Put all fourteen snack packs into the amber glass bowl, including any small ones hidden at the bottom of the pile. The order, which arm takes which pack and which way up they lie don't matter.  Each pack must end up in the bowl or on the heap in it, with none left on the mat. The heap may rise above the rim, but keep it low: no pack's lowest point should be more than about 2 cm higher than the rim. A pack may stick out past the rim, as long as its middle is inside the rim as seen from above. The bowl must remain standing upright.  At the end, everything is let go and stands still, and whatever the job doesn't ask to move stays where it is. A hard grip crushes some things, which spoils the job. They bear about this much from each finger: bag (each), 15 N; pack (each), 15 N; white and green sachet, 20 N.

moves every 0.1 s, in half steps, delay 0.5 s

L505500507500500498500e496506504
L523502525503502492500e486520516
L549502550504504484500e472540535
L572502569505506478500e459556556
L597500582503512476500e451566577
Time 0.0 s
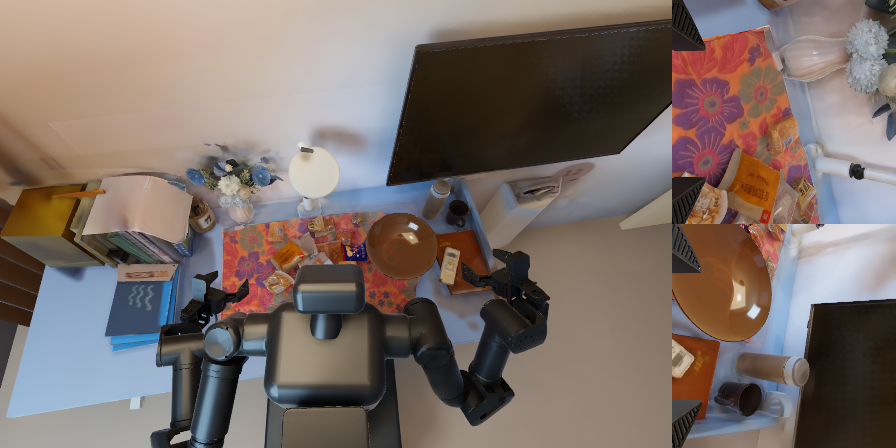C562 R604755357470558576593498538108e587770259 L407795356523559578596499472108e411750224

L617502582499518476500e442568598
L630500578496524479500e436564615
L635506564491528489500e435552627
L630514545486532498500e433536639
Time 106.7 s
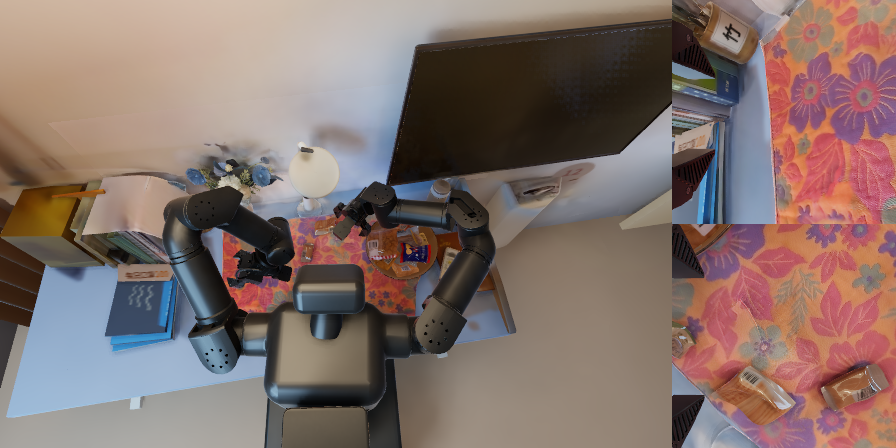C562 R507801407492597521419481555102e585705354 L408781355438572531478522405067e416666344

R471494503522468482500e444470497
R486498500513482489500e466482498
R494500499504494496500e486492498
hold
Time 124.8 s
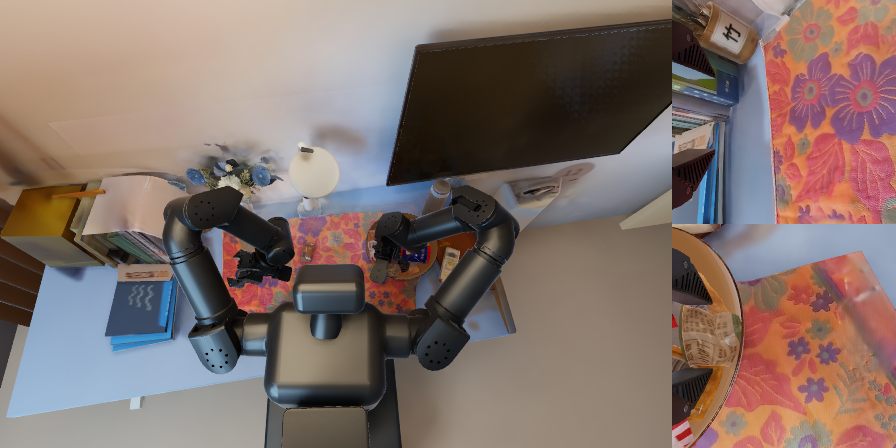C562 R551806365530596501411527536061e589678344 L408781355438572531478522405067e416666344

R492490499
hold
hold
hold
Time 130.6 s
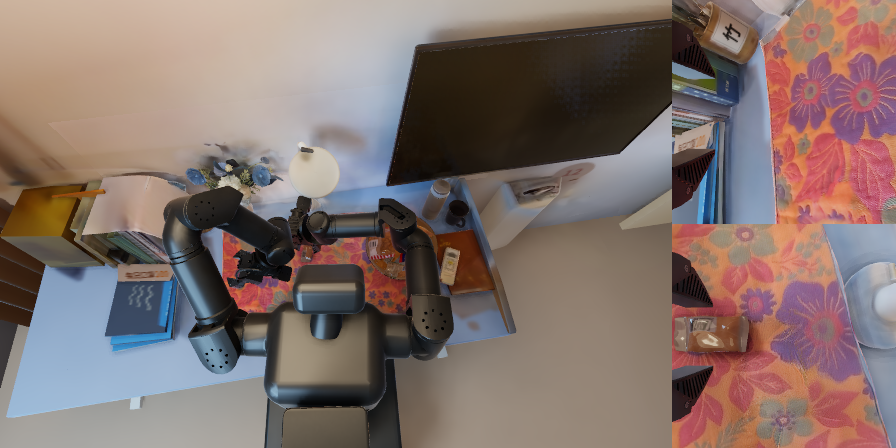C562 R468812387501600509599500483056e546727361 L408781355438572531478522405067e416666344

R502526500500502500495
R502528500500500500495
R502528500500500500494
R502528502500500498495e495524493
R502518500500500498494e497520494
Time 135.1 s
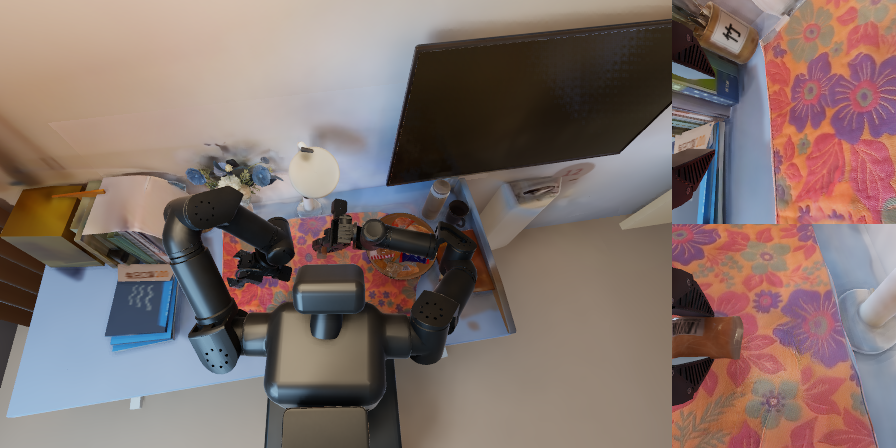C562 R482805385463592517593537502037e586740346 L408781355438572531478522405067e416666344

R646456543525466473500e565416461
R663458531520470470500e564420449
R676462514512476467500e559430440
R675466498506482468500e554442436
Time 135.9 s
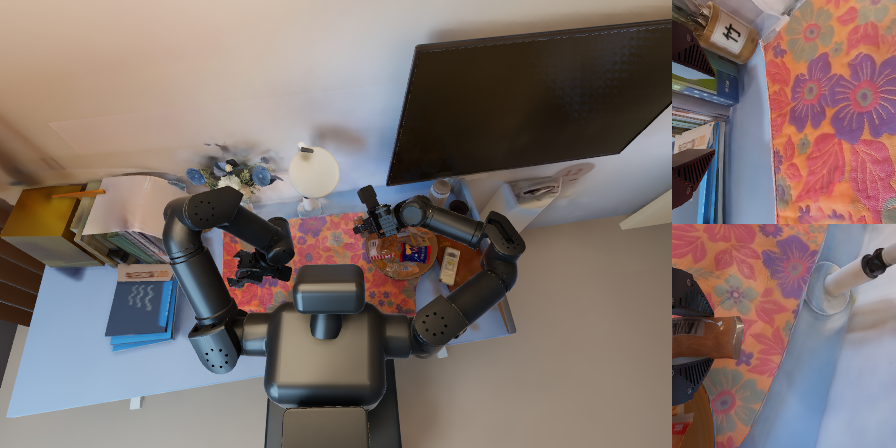C562 R524792401474591534586505552037e607714337 L408781355438572531478522405067e416666344

R556490484497502492500e513492475
R521496494e505498491
R504498500
hold
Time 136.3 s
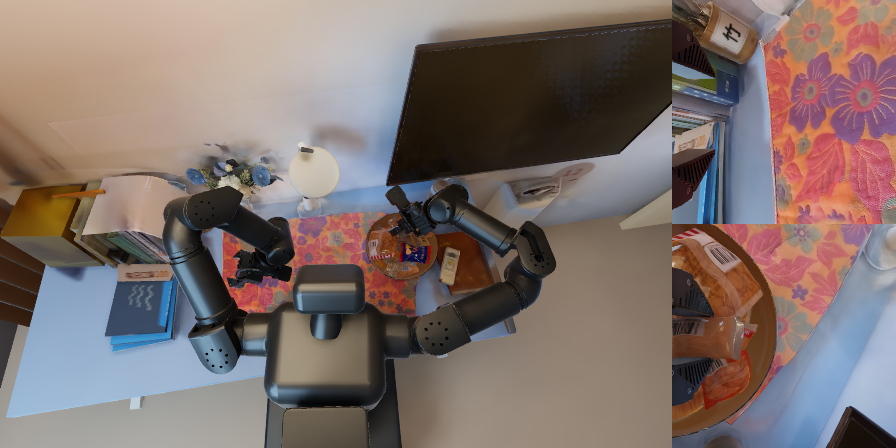C562 R556787397489595531580490559037e615706325 L408781355438572531478522405067e416666344

hold
hold
R500512500
R500524500
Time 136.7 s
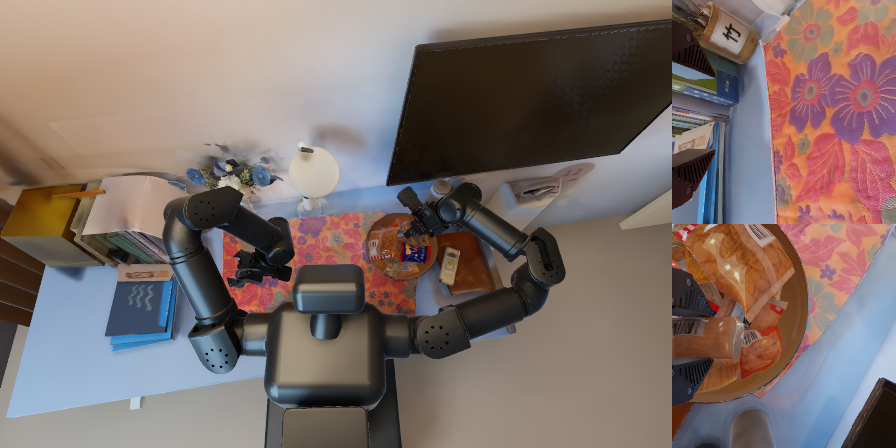C562 R566785394494596529579487559037e618704320 L408781355438572531478522405067e416666344

R498530498
R498532496
R500532496
R500532496
R500532496
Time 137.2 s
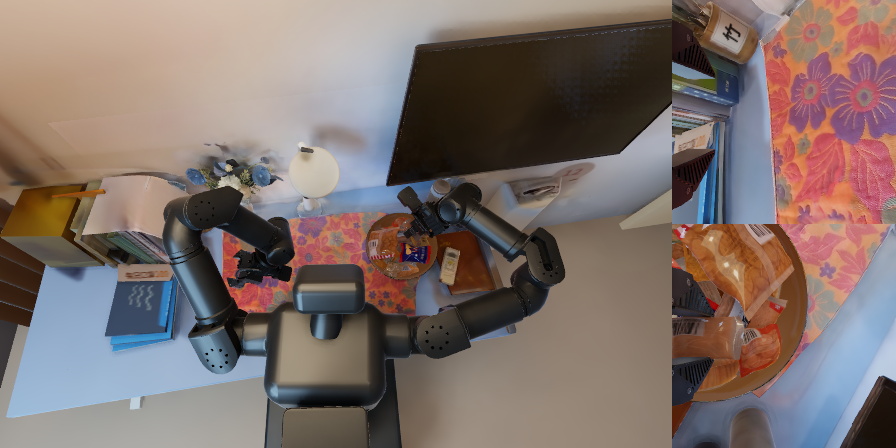C562 R566786394495595529579486559037e618705320 L408781355438572531478522405067e416666344

R498532496
R498532496
R498532498
R498532498
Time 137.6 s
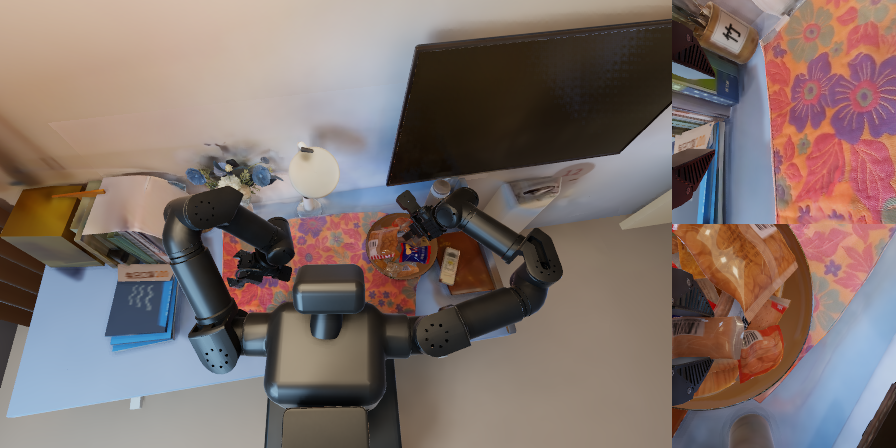C562 R566792394495595529579486559037e618706321 L408781355438572531478522405067e416666344

R498532498
R500518496500500500514
R500506498500500500513
R502496500500500500510
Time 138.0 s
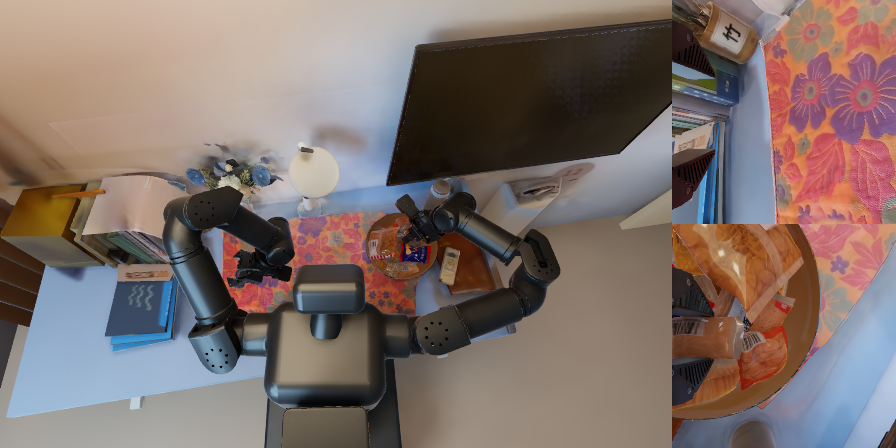C562 R566798394495595529580486559037e618708321 L408781355438572531478522405067e416666344

R502490500
R502456500
R502422504
R470404502512488503526
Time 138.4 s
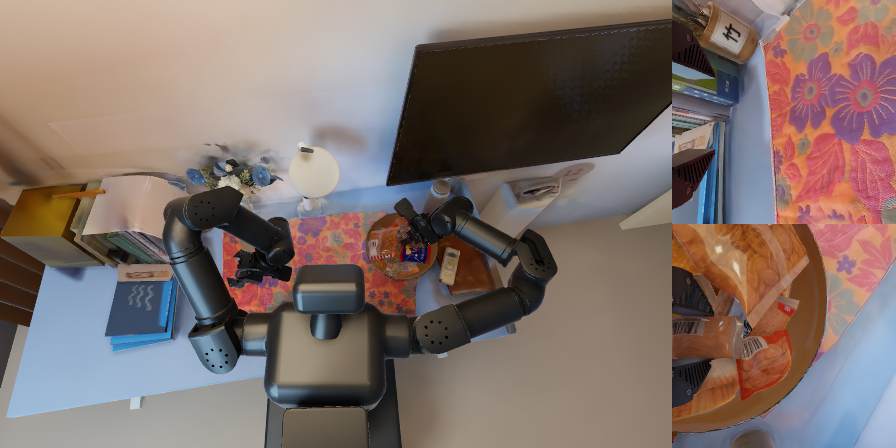C562 R566802394494595529579487559042e617709321 L408781355438572531478522405067e416666344

R440404495521476507526
R455444491516482504520
R486480500506494501508
hold
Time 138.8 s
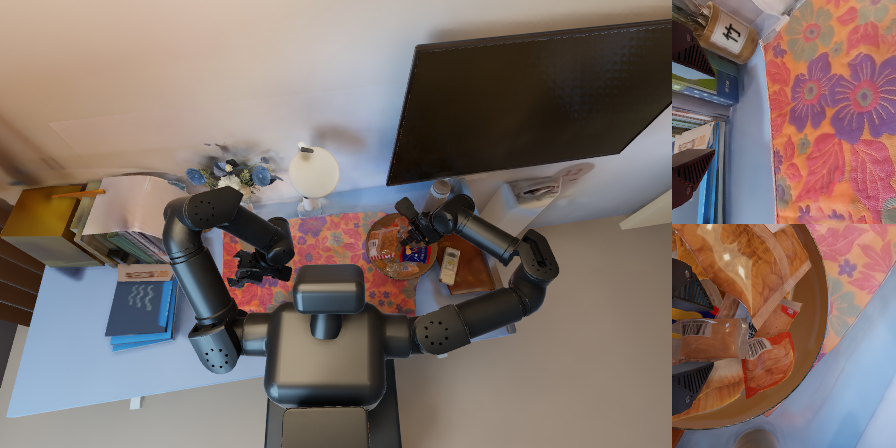C562 R566798393494596528579487560049e618708320 L408781355438572531478522405067e416666344

hold
hold
hold
R482506498500492500500e497500508
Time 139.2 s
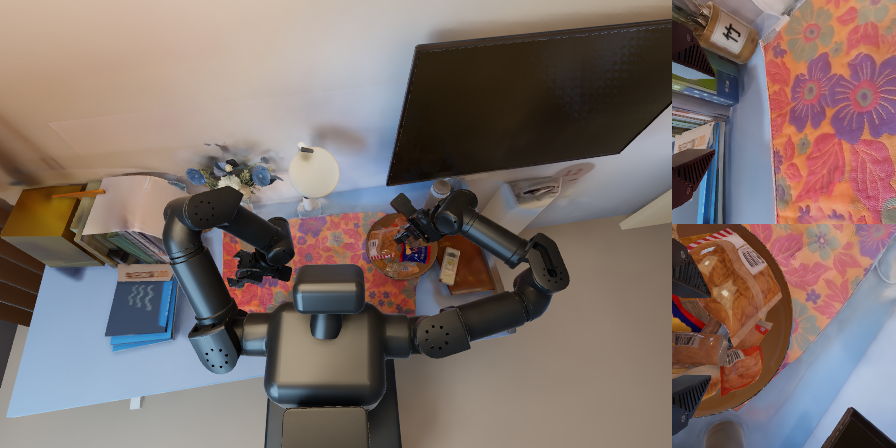C562 R558783392489593536573484566073e619705317 L408781355438572531478522405067e416666344

R433528490500476498500e484500534
R365558468498452498500e464500570
R307584427494428501500e440506598
R273594373489412505500e423516610
R266592316485404510500e405528610
R285578272480404516500e398536599
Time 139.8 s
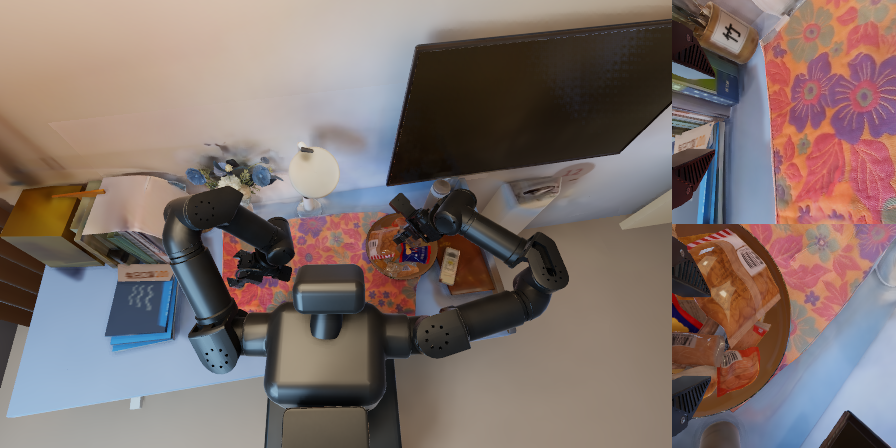C562 R556784393488593536570483569074e618705320 L408781355438572531478522405067e416666344

R331554257478412516500e402538579
R384530283480428514500e417534557
R436512356487454511500e448522532
R479506437493482505500e479510512
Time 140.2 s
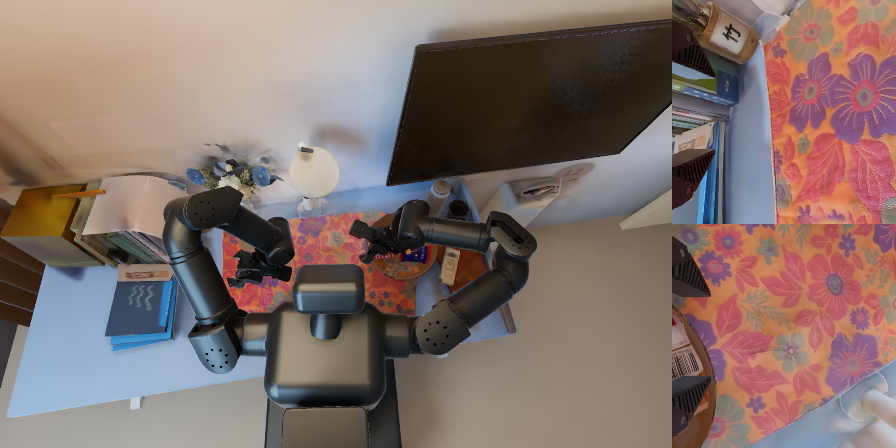C562 R517799377470593522527486595074e606707337 L408781355438572531478522405067e416666344

R496502483
hold
hold
hold
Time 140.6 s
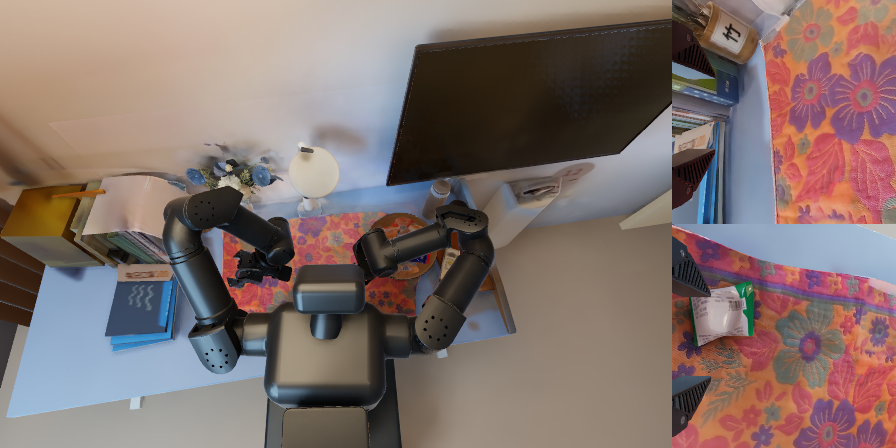C562 R486808335457590490473498596074e589713352 L408781355438572531478522405067e416666344

R496510498
R494520497
R495526495
R495526495
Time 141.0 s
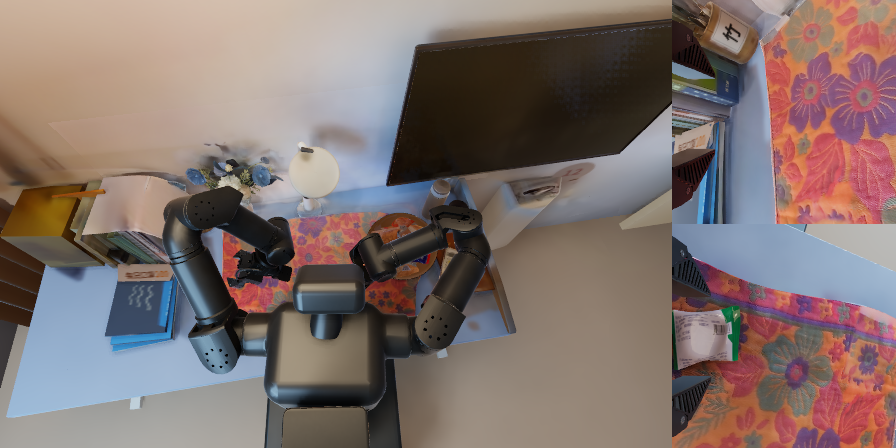C562 R484809330456589486469499595074e586714353 L408781355438572531478522405067e416666344

R495528495
R495528495
R495526495498500498495
R494526497498500498495
R494526497500500500494
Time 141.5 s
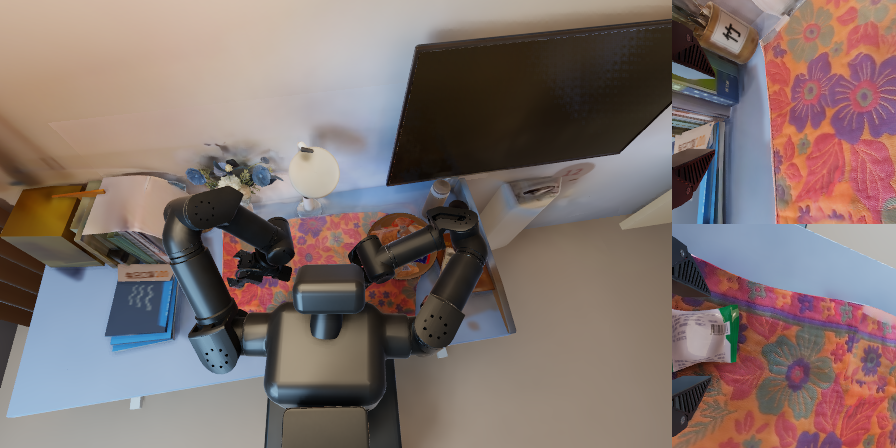C562 R483812330456589486469499595074e585716354 L408781355438572531478522405067e416666344

R494526497
R496516496500500500494
R498506498500500500494
R500502500500500500494
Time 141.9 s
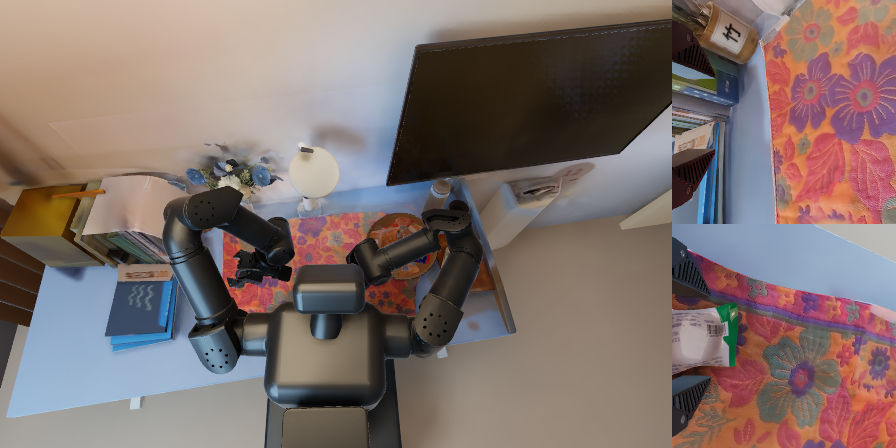C562 R482817329456589486469500595073e583720355 L408781355438572531478522405067e416666344

R500502500500500500494
R500502500498500500494
R500502500498500500494
R502502500500500500494
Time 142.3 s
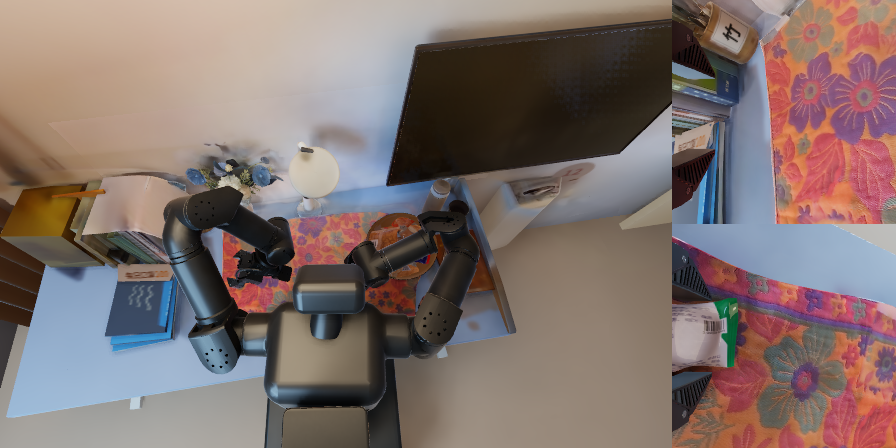C562 R481821329456589486469499595066e581722355 L408781355438572531478522405067e416666344

R502500500500500500494
R502500498500500500494
R502500500500500500495
R500500500500500500495
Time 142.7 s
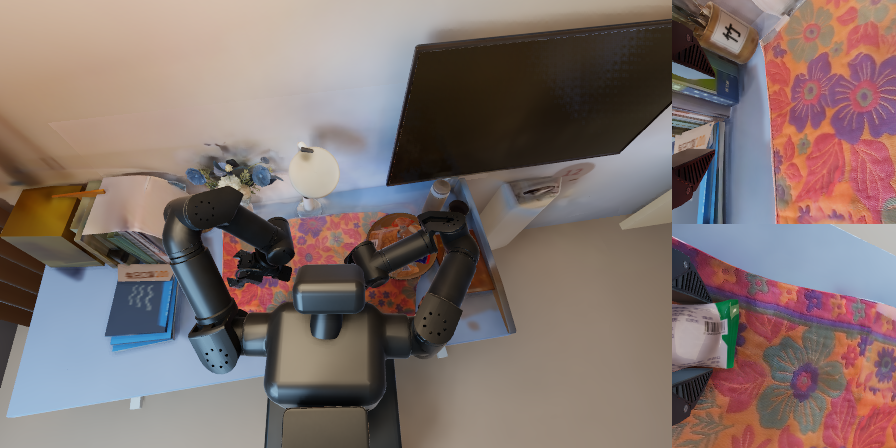C562 R481821329456589486468500595060e581722355 L408781355438572531478522405067e416666344

R500490500500500500507
R500478500
R500454502
R495436505
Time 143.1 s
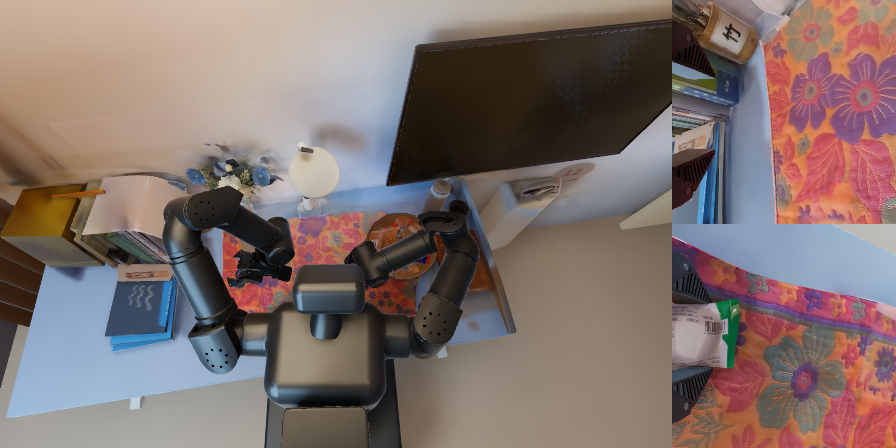C562 R481821329456589486469499595058e581722355 L408781355438572531478522405067e416666344

R520422520492508499500
R546414534482514498500
R559412547482520498500
R561412545482520498500
R561412543480520496500
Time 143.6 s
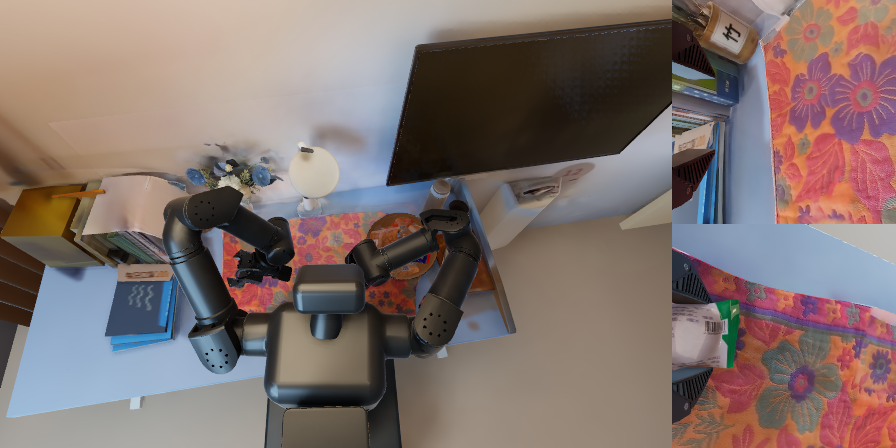C562 R482816328457589485469501595058e583719354 L408781355438572531478522405067e416666344

R561412545480520496500
R532446536492512499500
R507480523502506502500
R500496504
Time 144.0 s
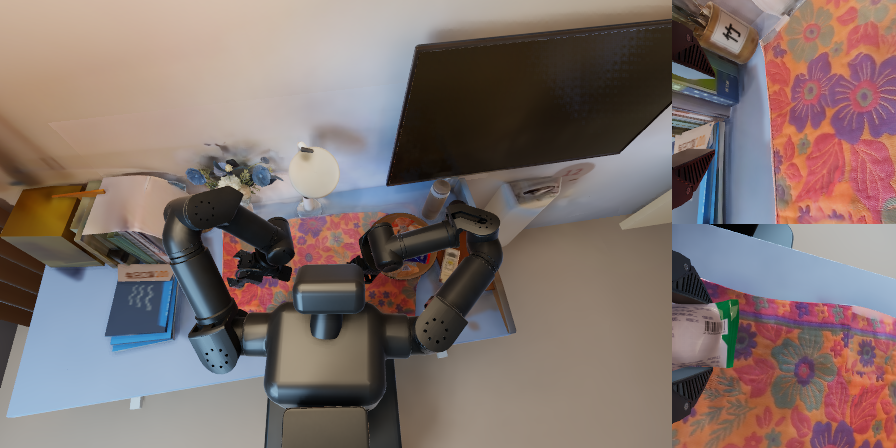C562 R492800332457587476478516596058e595708348 L408781355438572531478522405067e416666344

hold
hold
hold
hold
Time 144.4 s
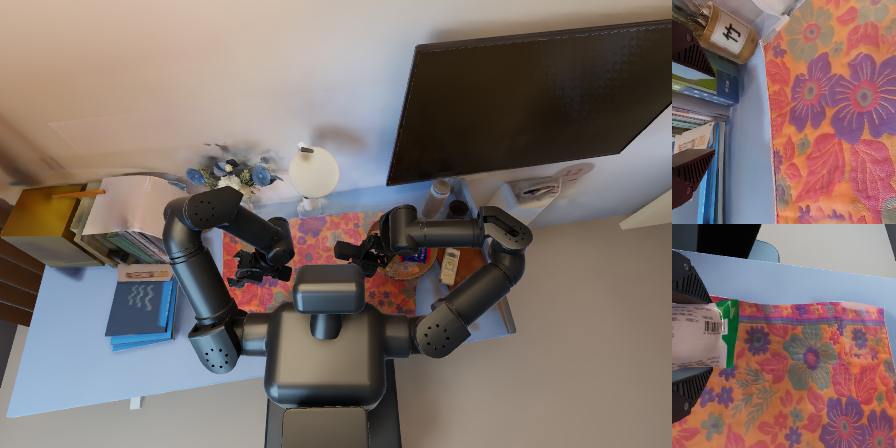C562 R501787338457585471488527596058e604701339 L408781355438572531478522405067e416666344

R526504539505510495500e509494489
R604516631516534480500e535488458
R704518717528562465500e560488418
R650506648519546476500e543494441
R679494624514552480500e542502432
R728492617513564475500e546510419
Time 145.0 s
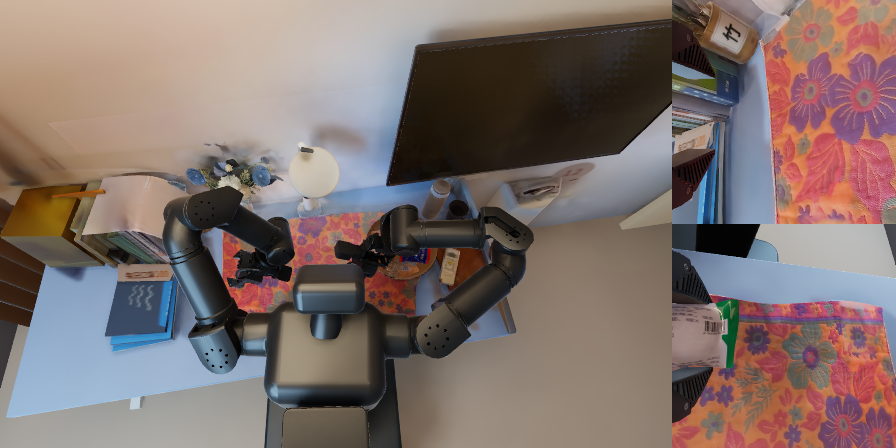C562 R502787339456586472489526596058e606701337 L408781355438572531478522405067e416666344

R706490595510558479500e539514428
R585494530503524494500e514508469
R518498504500506500500
hold
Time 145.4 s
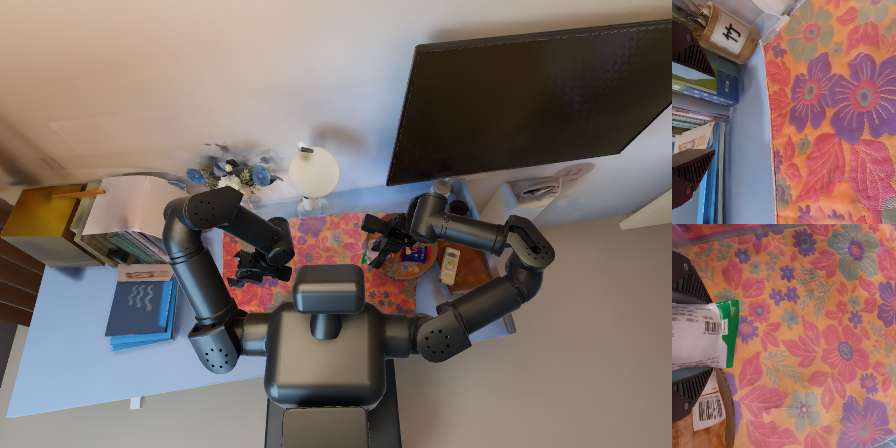C562 R532789369468595497523511597058e613700327 L408781355438572531478522405067e416666344

hold
hold
hold
R500512500
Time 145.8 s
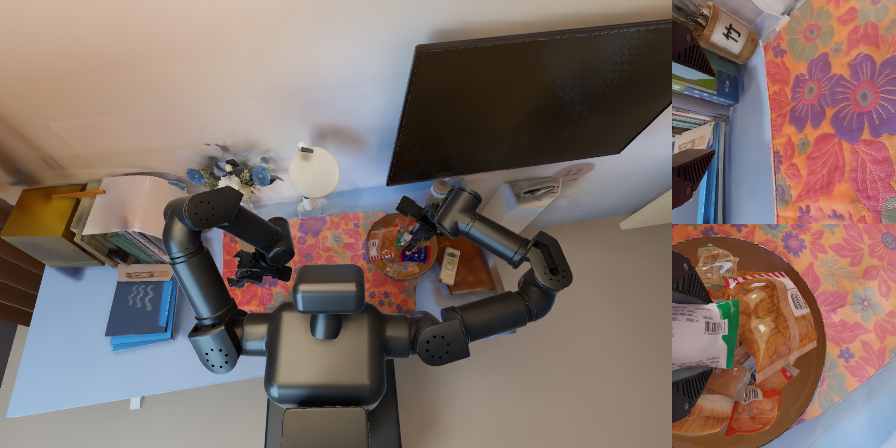C562 R562788383479597509550503586058e619701316 L408781355438572531478522405067e416666344

R500522500
R500530498
R500530498
R500530498
R500528498
R500530498
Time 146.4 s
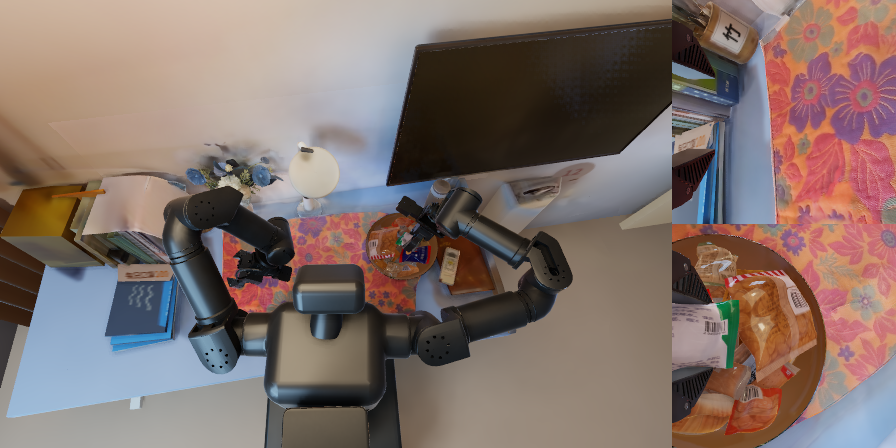C562 R562789384479597510551502586058e619701316 L408781355438572531478522405067e416666344

R500530498
R500530498
R500530498
R500518498500500500514
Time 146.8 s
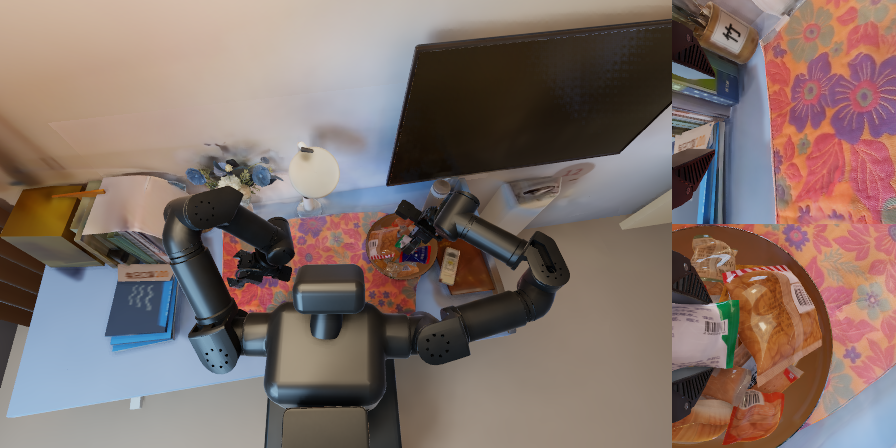C562 R562795383479597510551502586058e619703317 L408781355438572531478522405067e416666344

R500508496498500500513
R500496498498500500510
R500492498
R500456500
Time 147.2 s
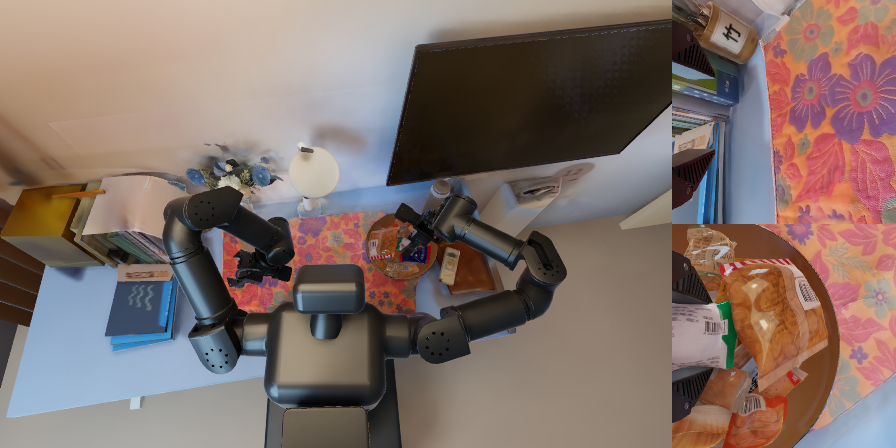C562 R562800384479597510551502586058e619704317 L408781355438572531478522405067e416666344

R498424502
R513416495498498498500
R530428481493498495500
R541434477491500493500
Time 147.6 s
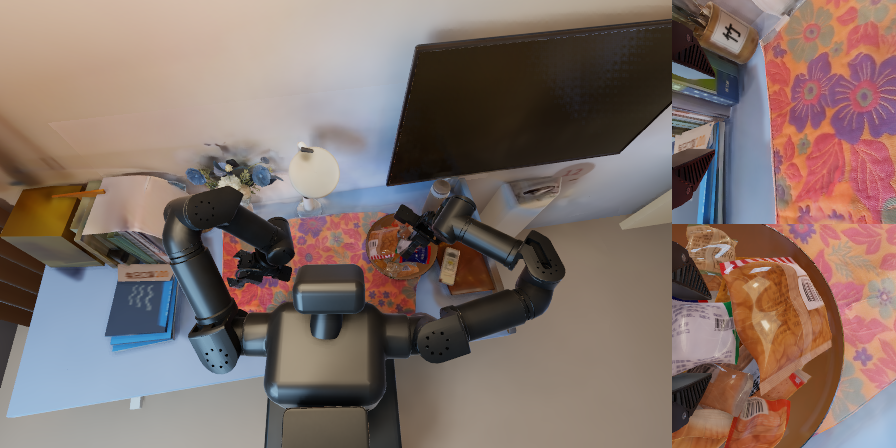C562 R562801383479597509551503586070e619704318 L408781355438572531478522405067e416666344

R539434476491498495500
R521458488
R506486499
hold
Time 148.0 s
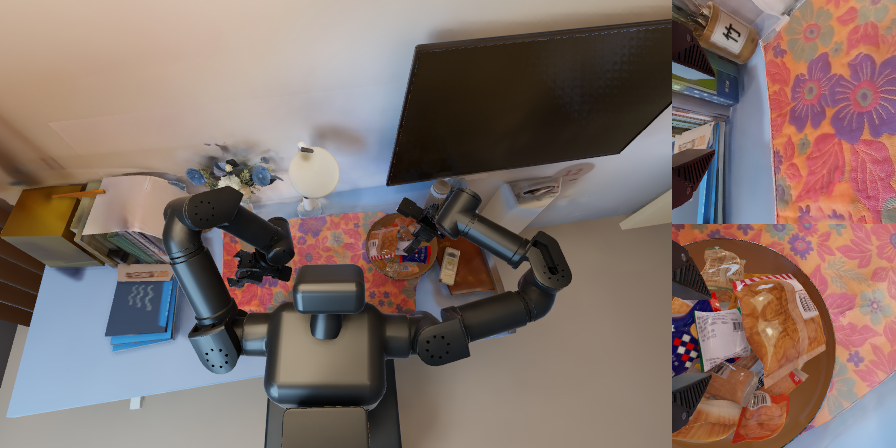C562 R564789381480598505551506586070e619701316 L408781355438572531478522405067e416666344

hold
hold
R499504492496498498500e497494508
R499514474485492492500e487480525
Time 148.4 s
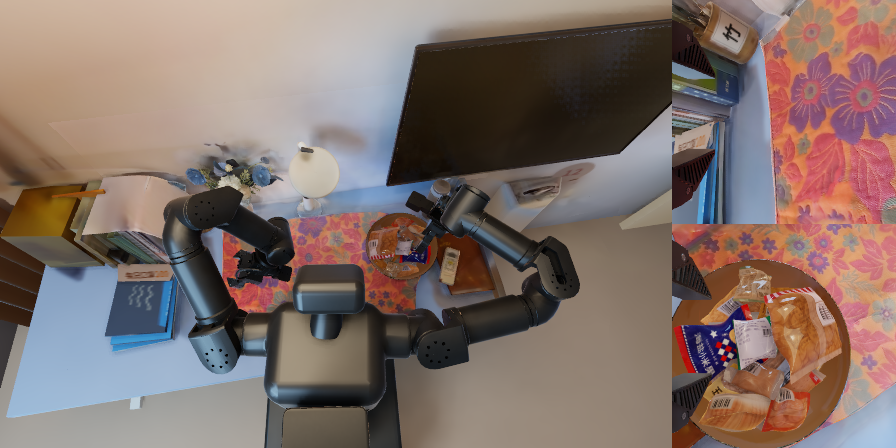C562 R570779377483599500550509586070e620699313 L408781355438572531478522405067e416666344

R502522448470484484500e474462547
R518522430459480475500e459446562
R540514418452480466500e446434566
R564496417450484460500e436428563
R577476424453492456500e433428555
R578460439461498457500e435434543
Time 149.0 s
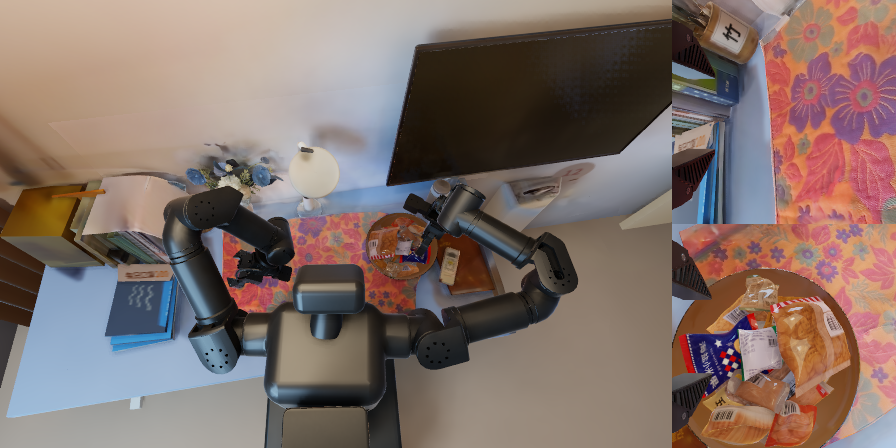C562 R570781373487599491547514587070e618696316 L408781355438572531478522405067e416666344

R566458455472502465500e446448530
R543468475482502478500e466468514
R519486492493502489500e485486506
R506498501
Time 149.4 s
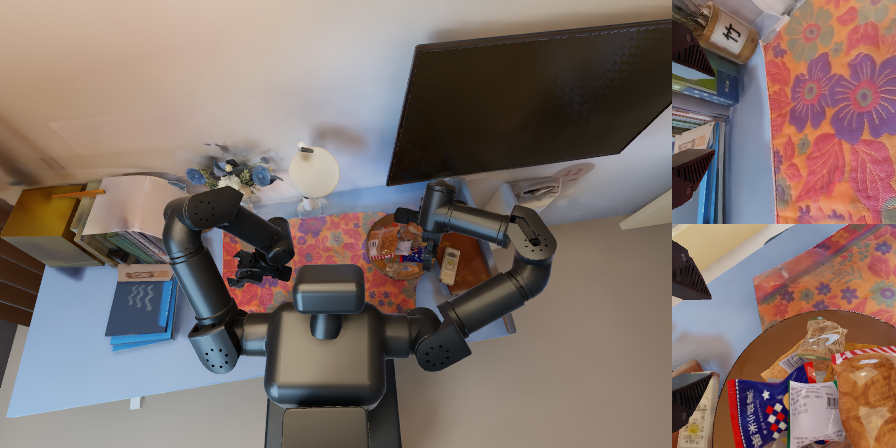C562 R578782356512590458542534584070e608684327 L408781355438572531478522405067e416666344

hold
hold
hold
hold
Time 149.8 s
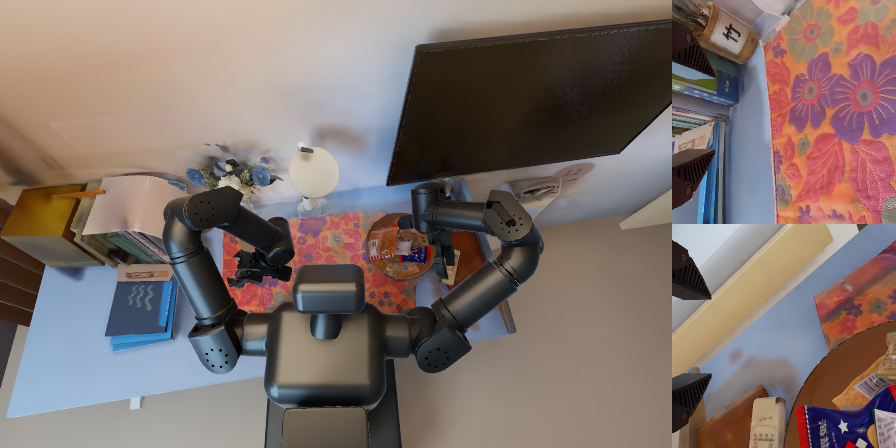C562 R589775348528577443550539577070e599675333 L408781355438572531478522405067e416666344

hold
hold
hold
hold
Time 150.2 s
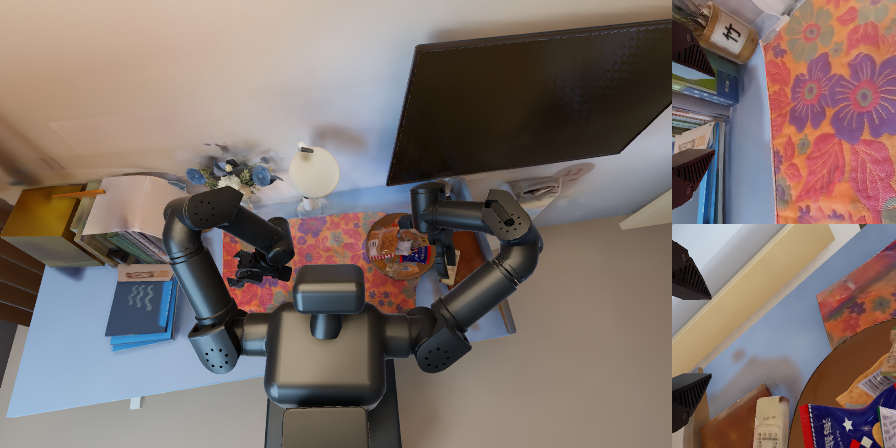C562 R590775348529576442550539577070e599675333 L408781355438572531478522405067e416666344

hold
hold
hold
hold
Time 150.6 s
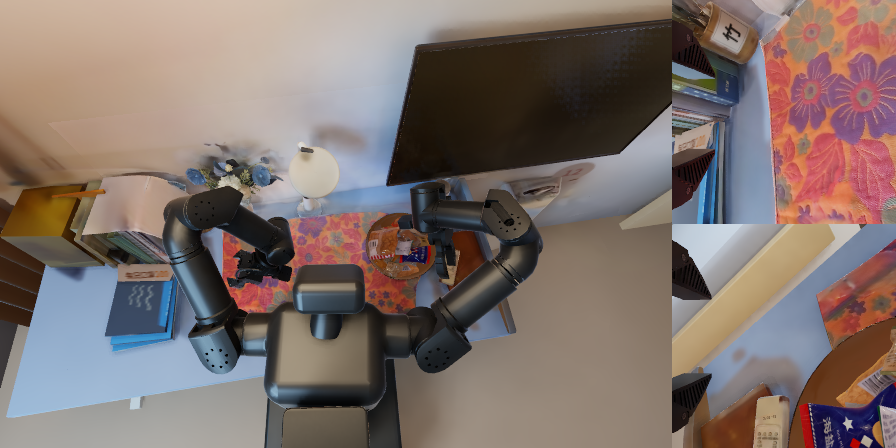C562 R590775348529576442551539577070e599675333 L408781355438572531478522405067e416666344

hold
hold
hold
hold
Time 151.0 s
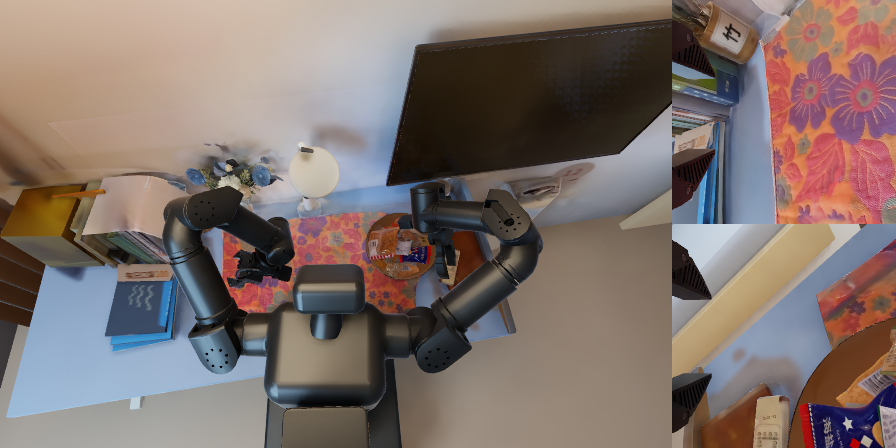C562 R590775348529576442551539577070e599675333 L408781355438572531478522405067e416666344

done
